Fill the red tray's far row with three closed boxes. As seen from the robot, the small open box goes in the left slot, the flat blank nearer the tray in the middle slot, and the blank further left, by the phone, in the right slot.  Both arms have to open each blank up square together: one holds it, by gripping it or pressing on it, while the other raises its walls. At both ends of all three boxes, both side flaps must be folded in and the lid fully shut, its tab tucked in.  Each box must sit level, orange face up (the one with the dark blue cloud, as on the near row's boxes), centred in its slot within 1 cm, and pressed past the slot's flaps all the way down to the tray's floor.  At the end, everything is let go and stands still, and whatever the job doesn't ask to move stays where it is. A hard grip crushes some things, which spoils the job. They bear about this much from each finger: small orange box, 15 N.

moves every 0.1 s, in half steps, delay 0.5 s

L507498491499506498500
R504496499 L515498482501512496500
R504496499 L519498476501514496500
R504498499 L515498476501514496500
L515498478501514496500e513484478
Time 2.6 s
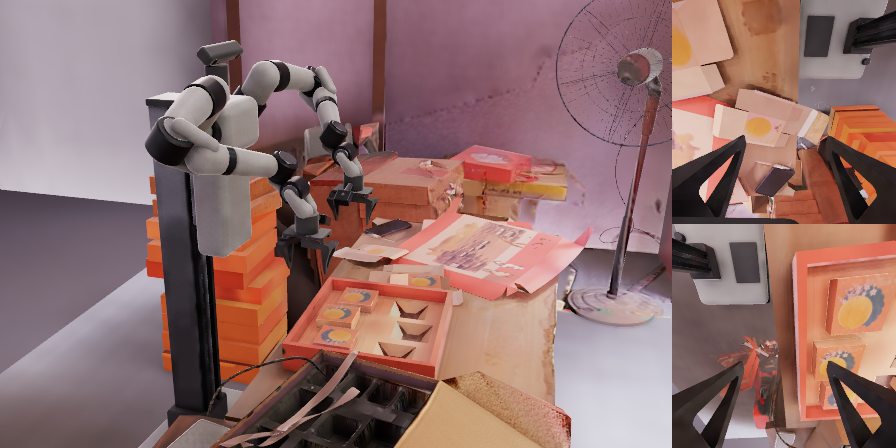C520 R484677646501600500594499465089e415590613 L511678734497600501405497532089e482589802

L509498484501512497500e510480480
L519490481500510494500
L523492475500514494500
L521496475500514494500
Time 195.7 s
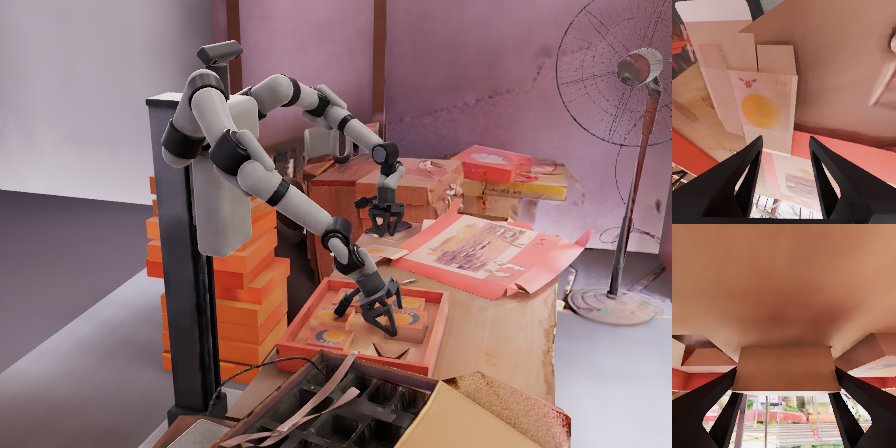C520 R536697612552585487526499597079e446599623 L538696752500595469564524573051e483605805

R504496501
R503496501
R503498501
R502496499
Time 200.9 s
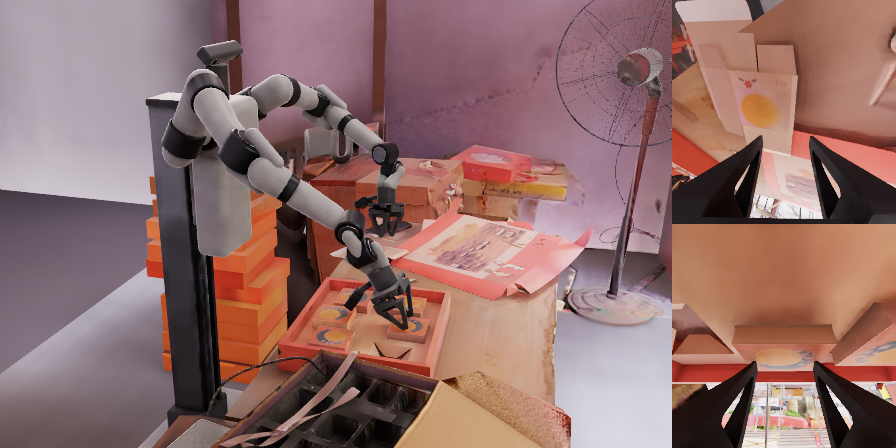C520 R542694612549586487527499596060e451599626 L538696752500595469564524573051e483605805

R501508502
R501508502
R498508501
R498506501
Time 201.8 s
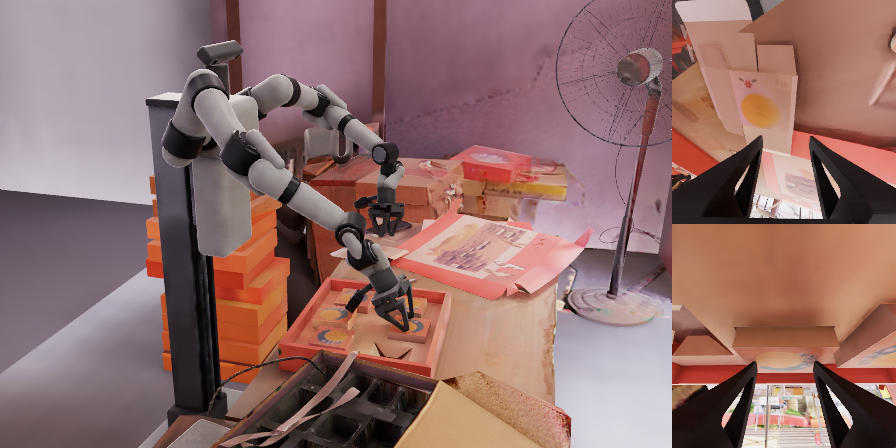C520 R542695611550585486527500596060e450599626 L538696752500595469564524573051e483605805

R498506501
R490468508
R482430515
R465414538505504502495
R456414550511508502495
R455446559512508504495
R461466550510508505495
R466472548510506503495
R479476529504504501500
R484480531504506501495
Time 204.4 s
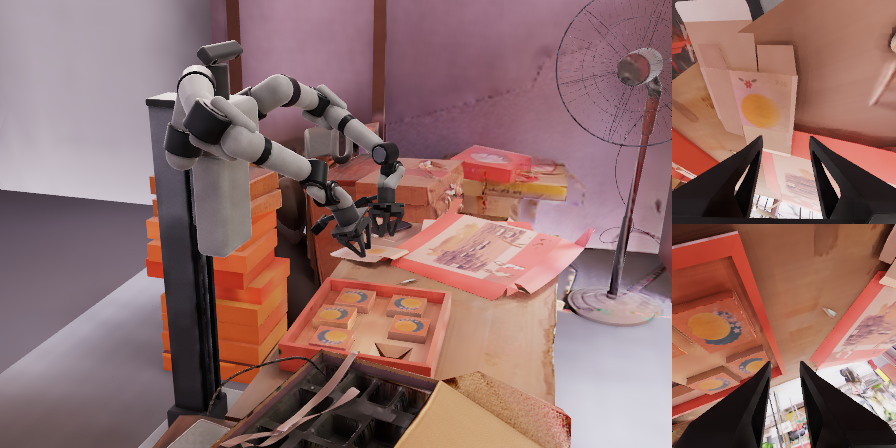C520 R519673665542590512540469586030e434581620 L538696752500595469564524573051e483605805

R483512559510504503495
R475514579513502506495
R481510554508502505500
R486512550506502506495
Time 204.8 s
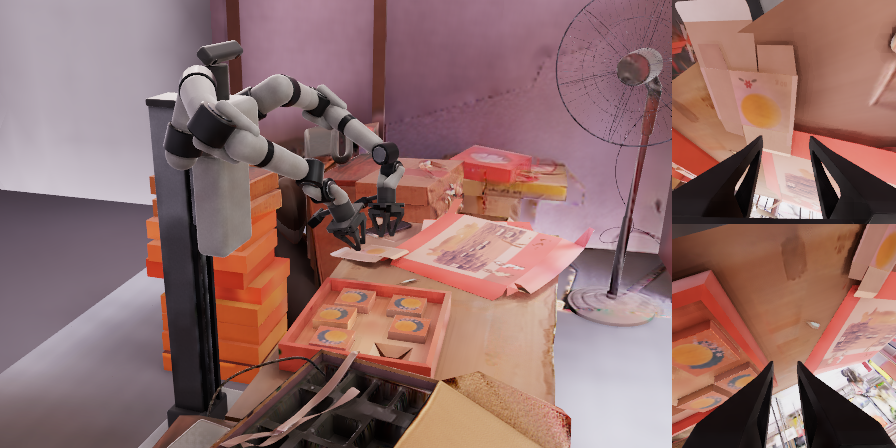C520 R516674677541590517543464583025e436584621 L538696752500595469564524573051e483605805

R485518559508504505495
R479520578513502506495
R480516556508500505500
R487518552508502504495
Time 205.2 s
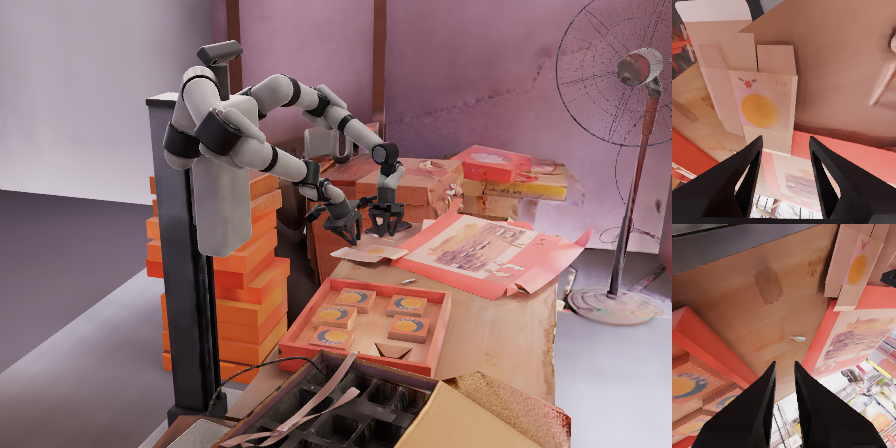C520 R514675689540589523546459579018e440588621 L538696752500595469564524573051e483605805

R489524559510504505500
R484532574513502506500
R488524549508502504500
R495532540506504504495
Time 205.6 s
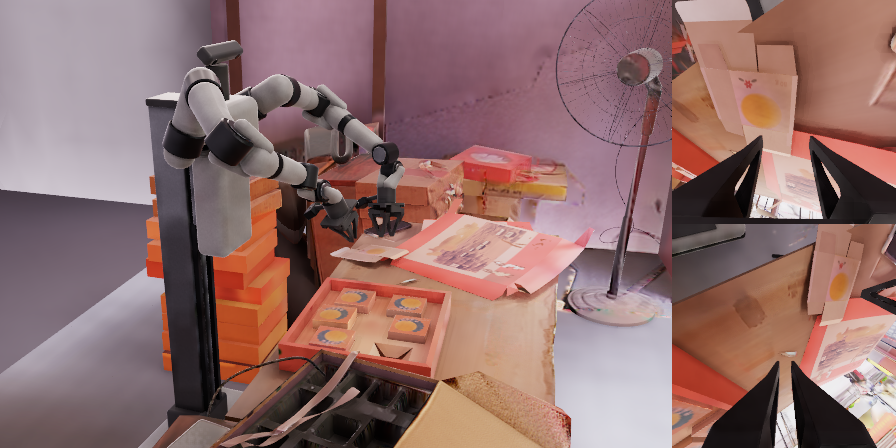C520 R512678700539588528549455574012e445594623 L538696752500595469564524573051e483605805

R506540540508504504495
R504540545510502503500
R503528539509502501500
R504516524506502500500
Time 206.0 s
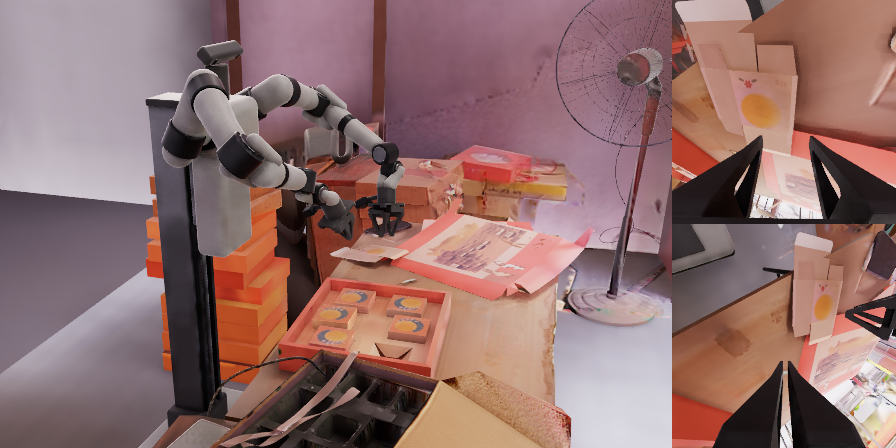C520 R510683712538586533552450570005e450602626 L538696752500595469564524573051e483605805

R509516512502500499507
R511518507
R511518507
R508514510
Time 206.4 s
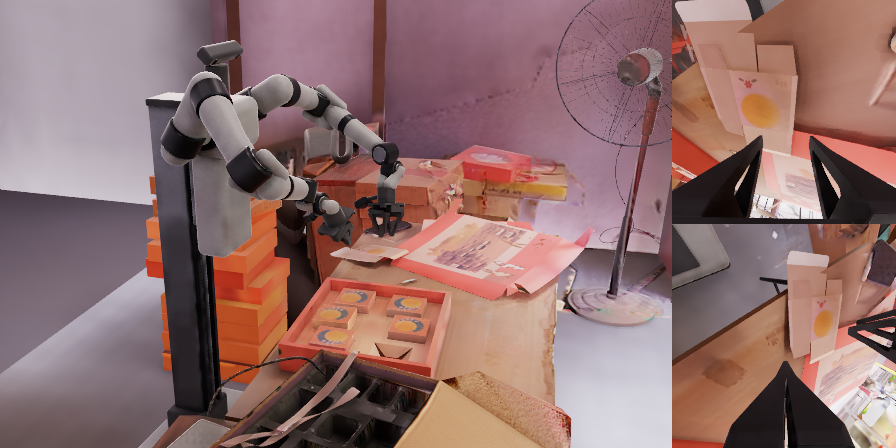C520 R509690720536586537555448566000e453610630 L538696752500595469564524573051e483605805

R506512506
R505508507
R506508504
R506508504
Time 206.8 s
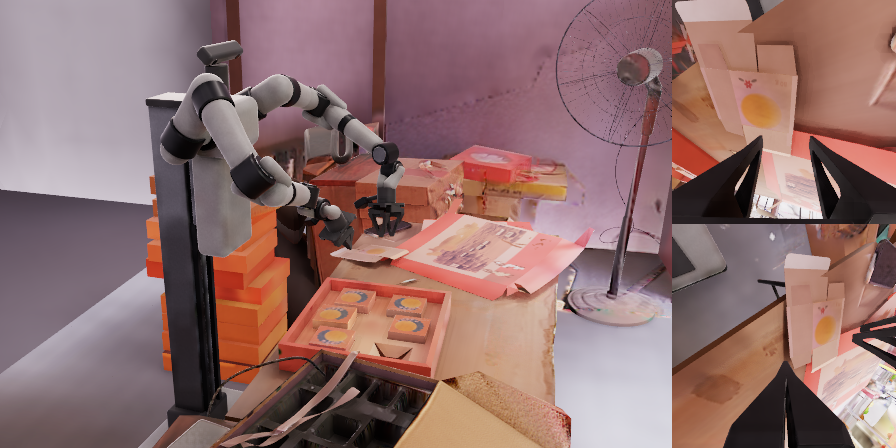C520 R510694722536585538556448564000e455614632 L538696752500595469564524573051e483605805

R506508504
R506504504
R503500503
R503498501
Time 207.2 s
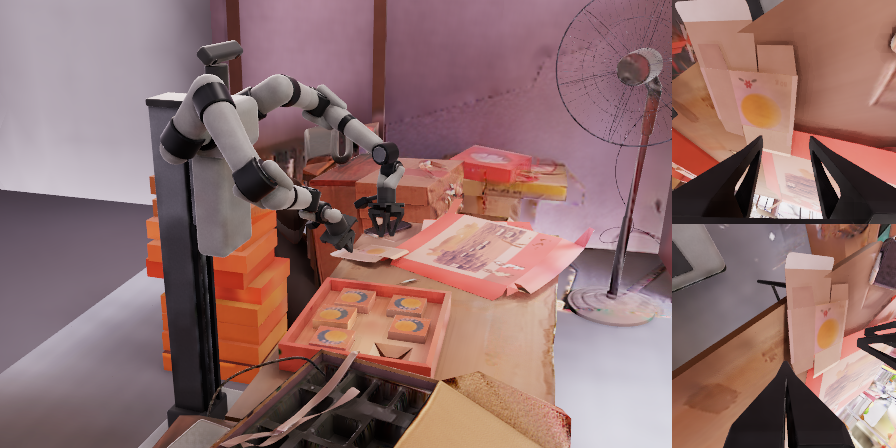C520 R511697723536585538556448564000e456617634 L538696752500595469564524573051e483605805

R504498501
R504498501
R504498501
R504498501
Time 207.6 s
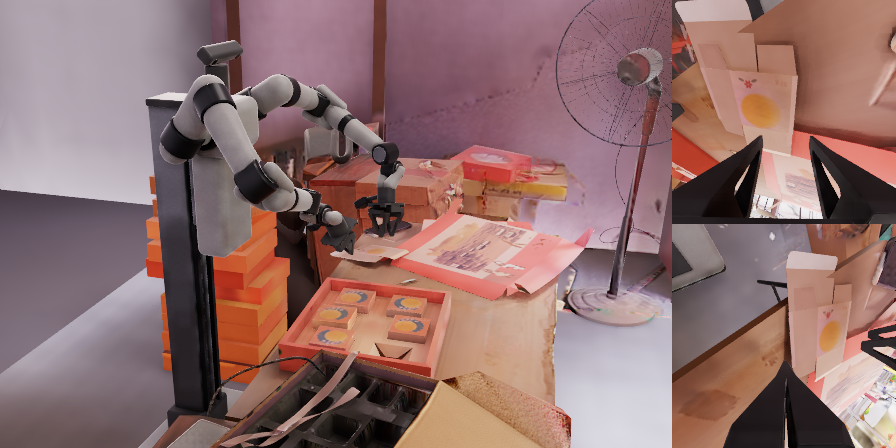C520 R512699724536585538556448564000e456618635 L538696752500595469564524573051e483605805

R504498501
R503498501
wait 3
R508508504 L496506499
R515518505 L493510498
R514522510 L490516497
R511524513503500501500 L490516497499498498500
R509516512 L494512496
R505514507 L490516495500498500507
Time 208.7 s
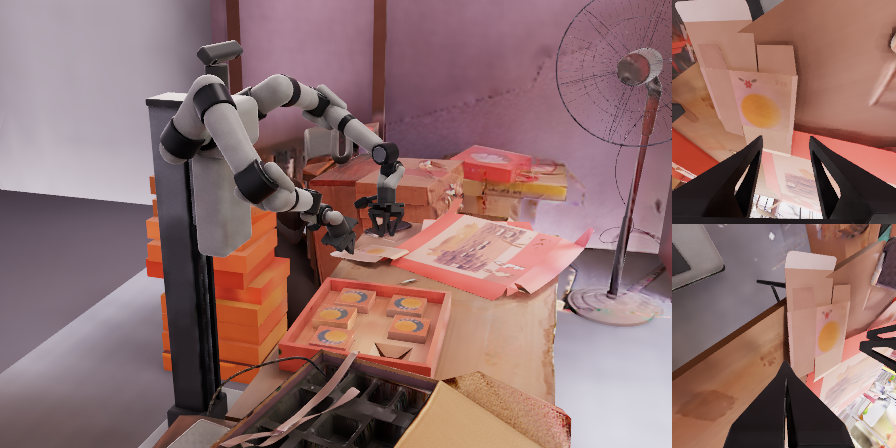C520 R512699724536585538555447565000e456618635 L538696751500595469564524573051e483605805

R502514506 L489522498500498500507
R501512504 L486520497
R499510503 L487522494
R501508504 L493522492
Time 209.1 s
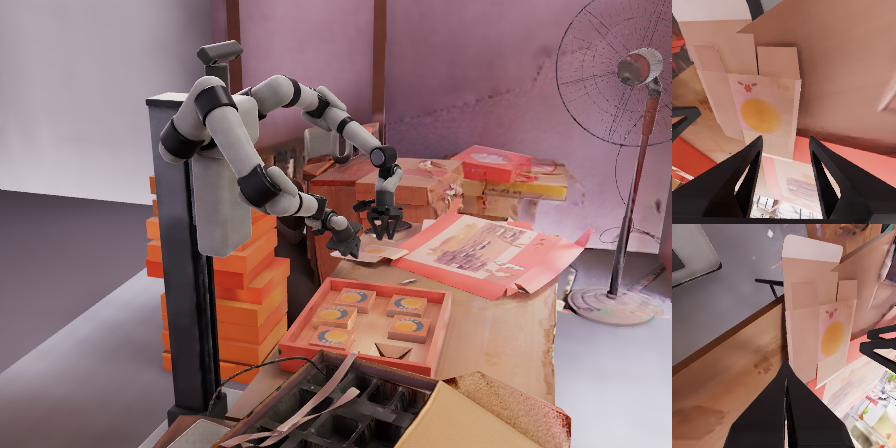C520 R515702725537585538555447564000e458621637 L537698751501595468564524573051e483606805

R499506503 L492518490
R499502503 L491514493
R498502501 L492508490
L489506487
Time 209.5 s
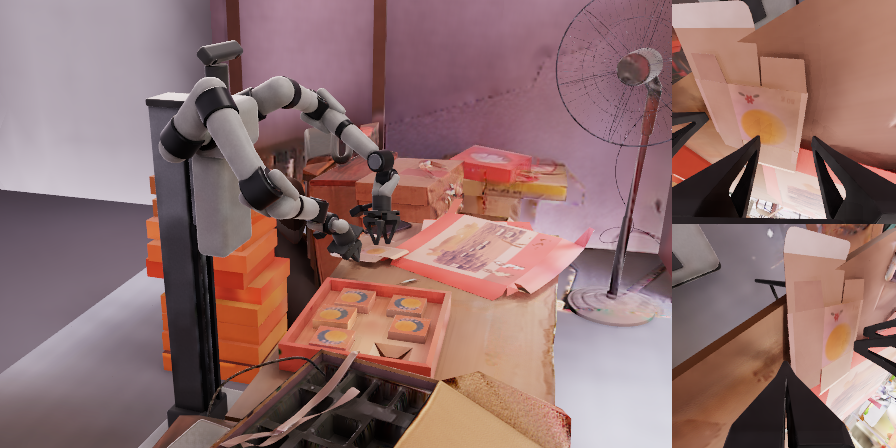C520 R516705726536585539556447564000e458623639 L534702750501595468563524574057e483607805

L482502481
L482498481
L488494485
L486490484
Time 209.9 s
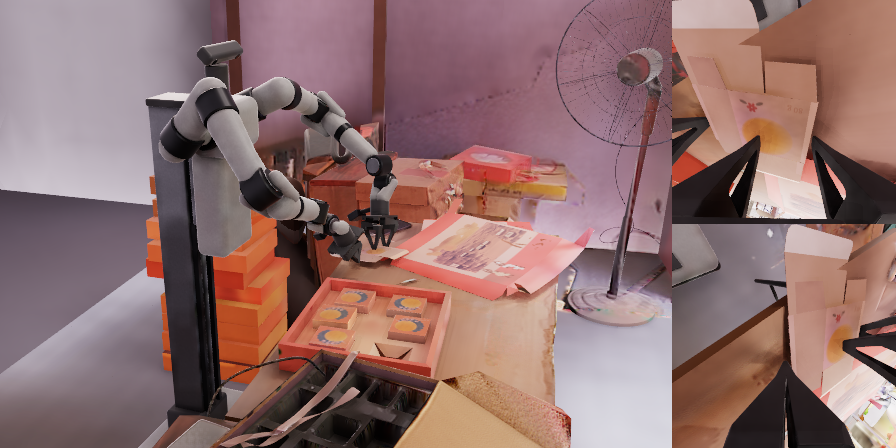C520 R516706727536585539555447564000e458624639 L533705748501595468563524574057e483609805

L488484483
L488480483495500504500
L487478481494500506495
L486476484492500507495
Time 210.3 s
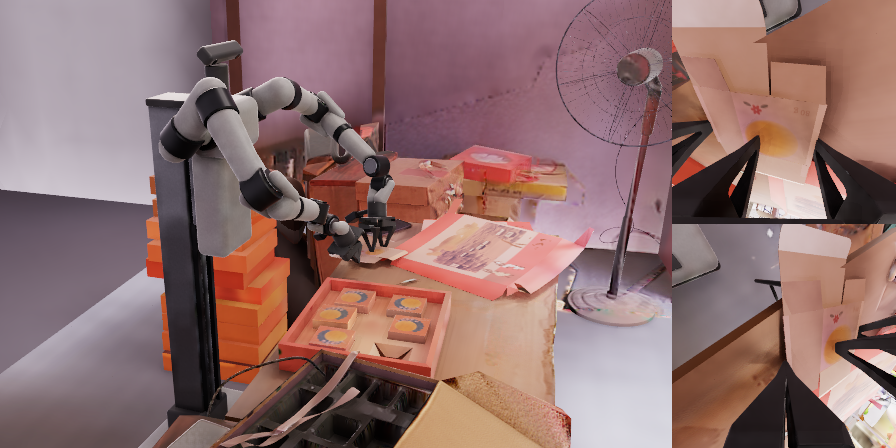C520 R516706727536585539556447564000e458624639 L531705746502595469563522574057e483609805

L485476482492502507493
L482478481492502507494
L482480479494500506494
L480480480494500506500
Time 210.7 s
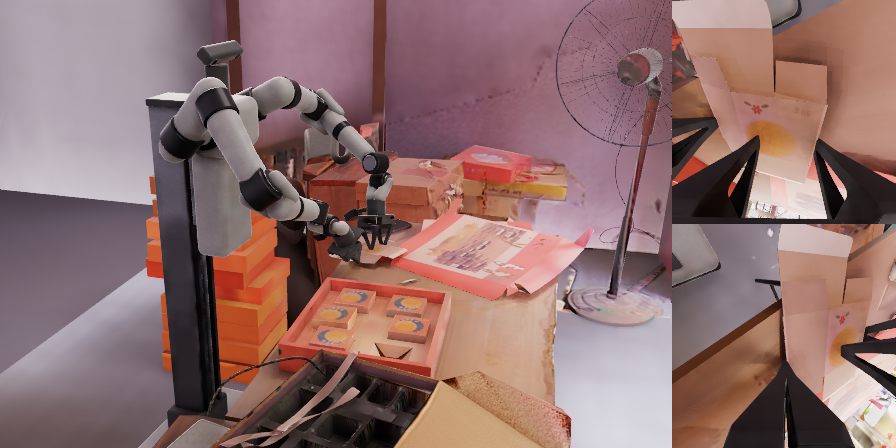C520 R516707726536585538556447564000e458624639 L531703746503595469562522575057e482607805

L480484480496502506500
L481488483
L483492483
L486494484
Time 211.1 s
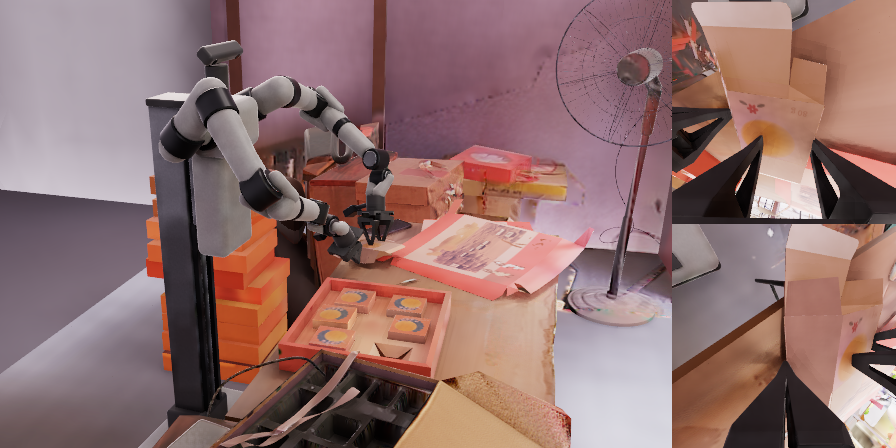C520 R516707726536585538556447564000e458624639 L529699744500594466562526574050e482605806

L487496488
L487496488
R497498497 L497494499
R494496494 L505494509
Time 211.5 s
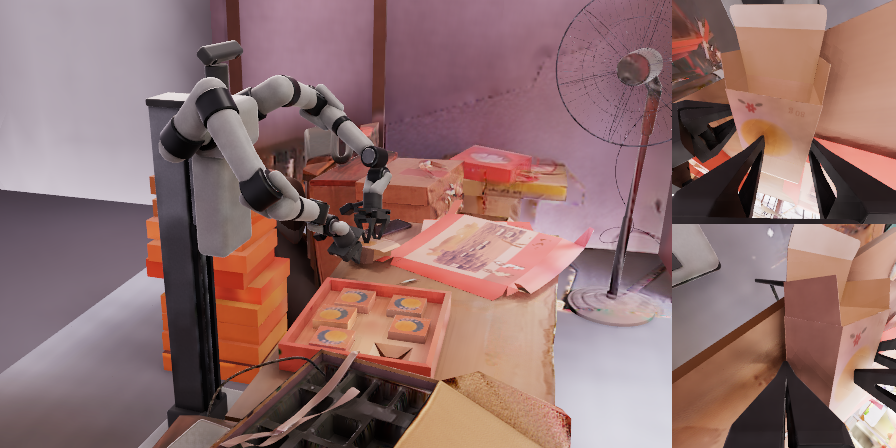C520 R516707726536585538556447564000e458624639 L526696739497593463562530573047e482604806

R493492492 L514492516
R494494489 L515492518
R491492480498500501520 L513488512501500497509
R487490471496502501520 L506488506501500497509
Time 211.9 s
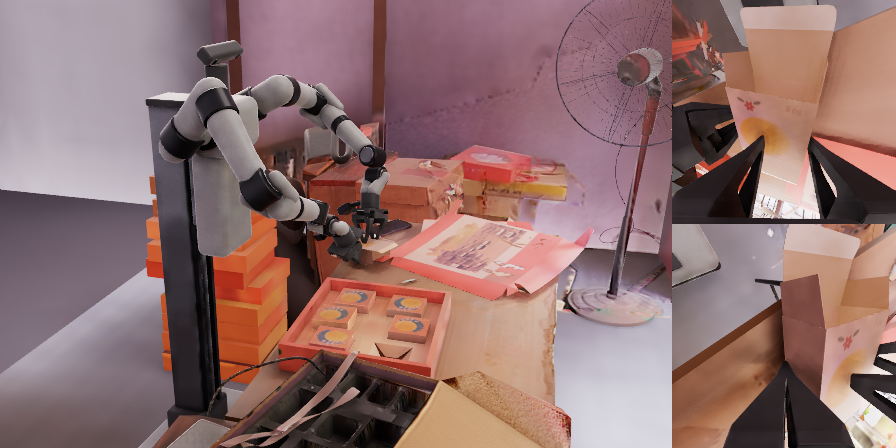C520 R516707726536585538556447564000e458624639 L524696738498594465562529573047e482603806

R485488469498502501512 L504486505503500497505
R484488467 L503486503
R484490467 L505484502
R485488469 L504486505504500499500
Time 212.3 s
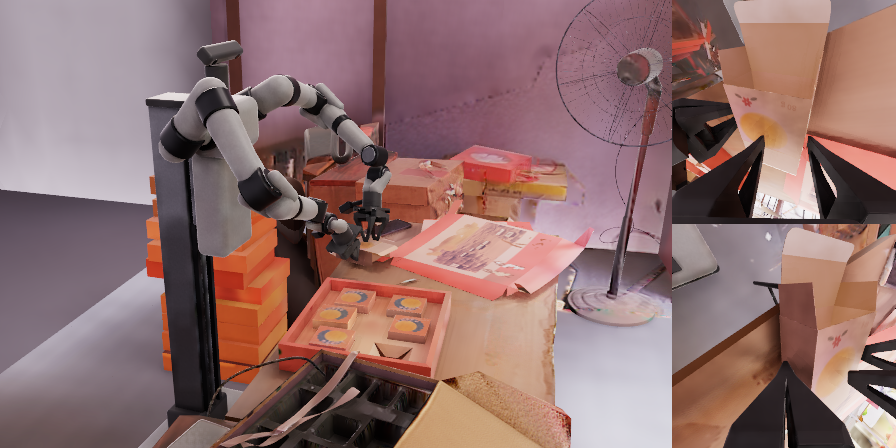C520 R515705727536584540555446564003e457623638 L526695740497593463561531573049e482603806

R488490472 L503488503
R488488472496502501521 L501490502504500499512
R488484472496502501521 L497490503506498498512
R486482473496502501511 L495490504506500498507
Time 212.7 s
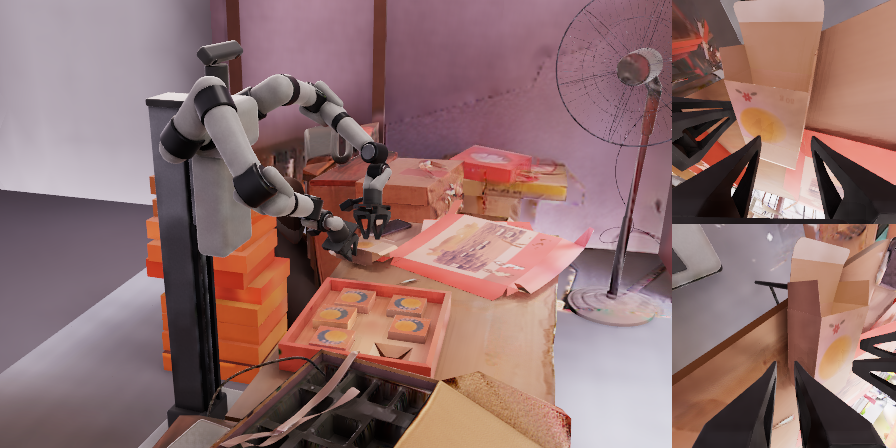C520 R512701723537584540554446564018e455620634 L526694740498593464562530573055e481601806

R487486471 L495490504
R485486471 L495490504504500499500
R487484471 L493490505
R489488474 L495492504504500499500
